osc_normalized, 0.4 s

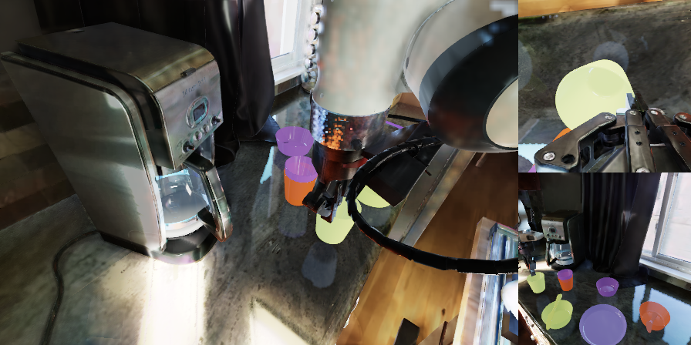R 384 211 115, -3 -11 -99, 8 99 -11, 3. Camera 286 526 446, 49 -61 -62, -76 -65 3

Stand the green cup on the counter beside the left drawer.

[0.001, -0.001, -0.120, 0.003, -0.001, 0.004, 0.99]
